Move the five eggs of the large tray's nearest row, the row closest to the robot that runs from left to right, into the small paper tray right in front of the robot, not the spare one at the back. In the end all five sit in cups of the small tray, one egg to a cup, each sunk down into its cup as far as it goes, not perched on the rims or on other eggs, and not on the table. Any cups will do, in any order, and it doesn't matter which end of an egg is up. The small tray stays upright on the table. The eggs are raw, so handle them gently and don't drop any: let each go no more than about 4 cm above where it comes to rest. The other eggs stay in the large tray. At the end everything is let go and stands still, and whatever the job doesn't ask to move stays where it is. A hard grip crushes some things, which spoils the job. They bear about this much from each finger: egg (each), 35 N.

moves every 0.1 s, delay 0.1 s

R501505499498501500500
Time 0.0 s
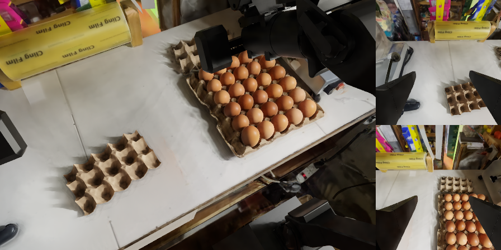C561 R519579344465561571589498546087 L419576291465563569589500545087

R505518498493506501500
R510534495487512501500
R515548490481517501500
R519557485478521500500
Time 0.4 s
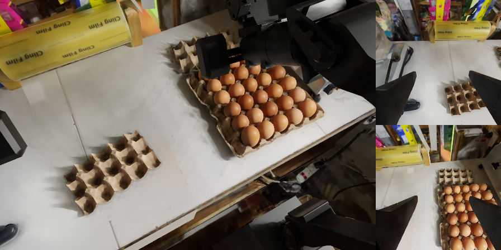C561 R521588342472570566593504536087 L419576291465563569589500545086

R523561480477524499500
R527561475478527497500
R529556472480527496500
R528548472483525495500
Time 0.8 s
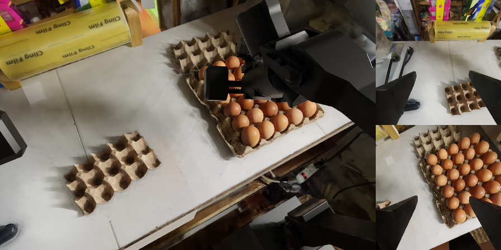C561 R532614331498590544600505495087 L419576291465563569589500545086

R525538474487521494500
R521528479491517494500
R513516487495510496500
R505506495498504499500
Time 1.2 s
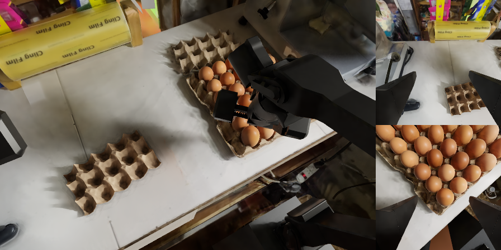C561 R540625323513594531596496473087 L419576291465563569589500545086

hold
hold
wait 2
R500506499500500500495
R500512498500500500495
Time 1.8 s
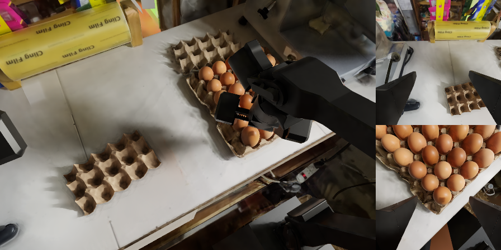C561 R540626322514594530596495471083 L419576291465563569589500545086

R500509499500500500492
R500509500500500500492
R500512500500500500492
R500515499500500500492
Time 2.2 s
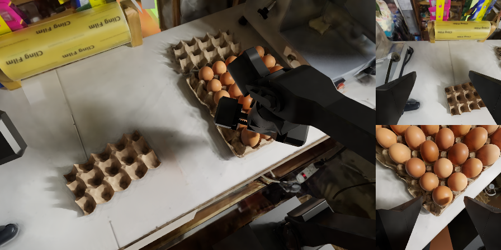C561 R540630322514594530596495471071 L419576291465563569589500545086

R500515500500500500492
R500515500500500500496
R500510500500500500495
R501505500
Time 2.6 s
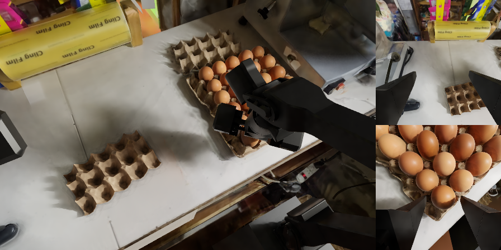C561 R540635322514594530596495472056 L419576291465563569589500545086

R501503500
R500502500500500500492
R500501499499500499492
R500500500500500500492
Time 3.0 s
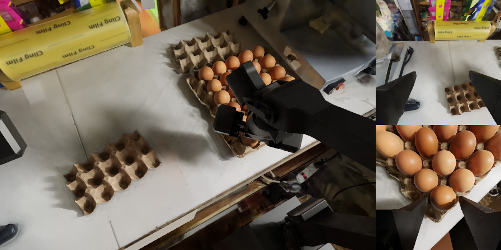C561 R540636322514594530596495471050 L419576291465563569589500545086

R500500501500500500492
R500500500500500500495
R500500499500500500493
R500500500500500500495
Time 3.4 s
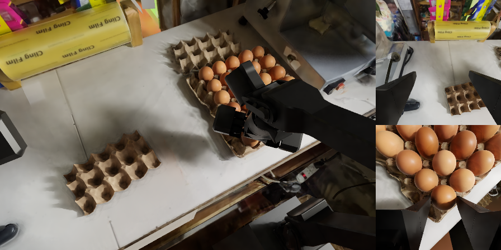C561 R540636322514594530596495471042 L419576291465563569589500545086

R500500500500500500495
R500494500500500500506
R500489500
R500485501
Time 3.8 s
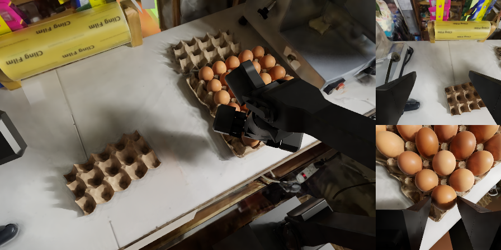C561 R540635322514594529596494472041 L419576291465563569589500545086

R500484501
R499484500
R499490501
R500490501
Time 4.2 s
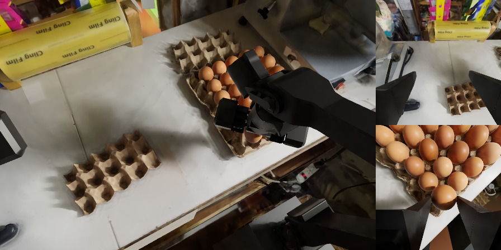C561 R540629322514594530596494472041 L419576291465563569589500545086

R500488500
R500484500
R500484501
R500484501
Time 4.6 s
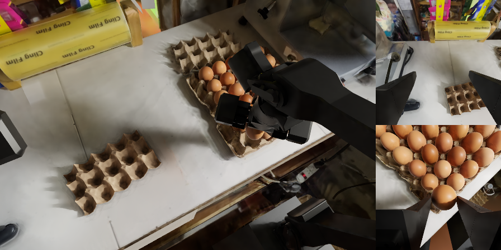C561 R540624322514594530596495471041 L419576291465563569589500545086

R500491500
R499496500
hold
hold
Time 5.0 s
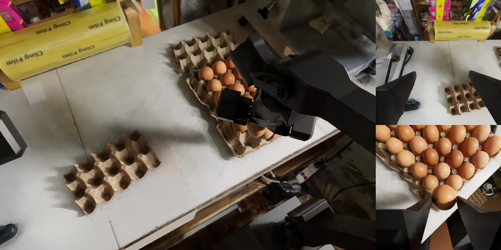C561 R540622322514594530596495472041 L419576291465563569589500545086

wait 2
R495499503500497500500
R480496507499489500500
R459494510498478500500
R438492512498467500500
R421493508498458500500
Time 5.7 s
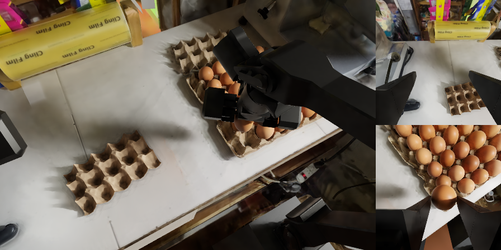C561 R530620325508595530599494492041 L419576291465563569589500545086

R408495500499452500500
R399497489499450501500
R397501476500449501500
R400505466501451501500
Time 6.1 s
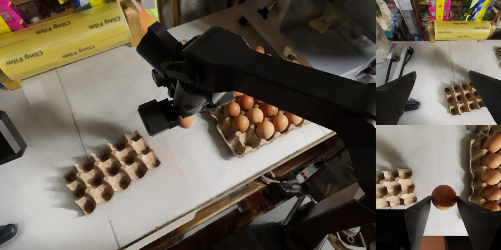C561 R489619322485596525579496562041 L419576291465563569589500545086

R410508458501454501500
R426508456501461501500
R446507462501471501500
R468505475501482501500
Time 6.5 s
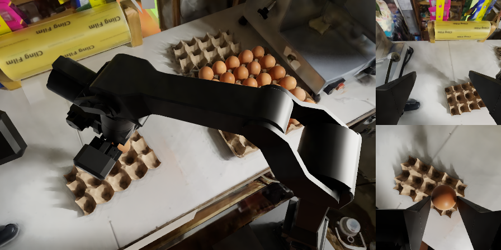C561 R462622307473595515538496592041 L419576291465563569589500545086

R488503490500493501500
R498501498
hold
hold
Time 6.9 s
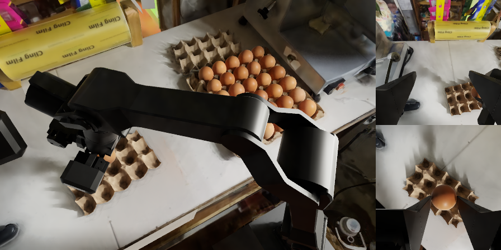C561 R456623303471595513528496596041 L419576291465563569589500545086

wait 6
R499507499
R498511498
R498514498
R498514498
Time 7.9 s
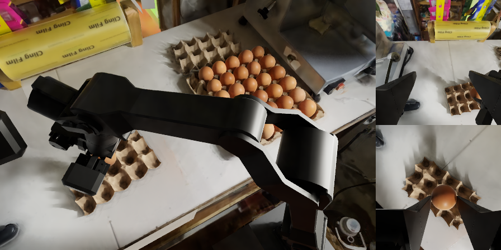C561 R456626303470595512528496596041 L419576291465563569589500545086

R498514498
R499515499
R500515500
R500513500
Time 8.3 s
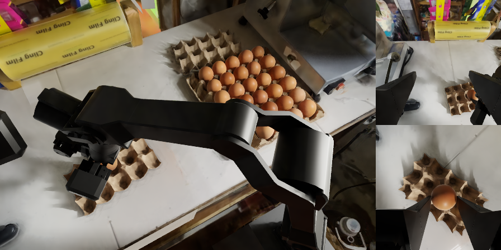C561 R456631302470595512528496596041 L419576291465563569589500545086

R500512501
R499511501
R499506500
R500504500
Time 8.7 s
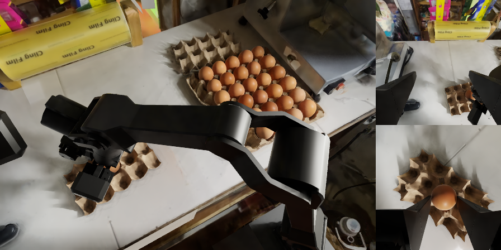C561 R456636302471595512528496596041 L419576291465563569589500545086

R500503500
R500503500500500500518
R500501501500500500518
R500500501500500500510
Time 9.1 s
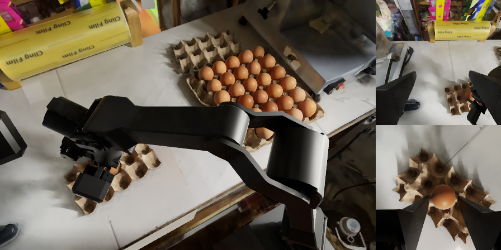C561 R456637302470595512528496596061 L419576291465563569589500545086

hold
hold
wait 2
R500495500
R500488499
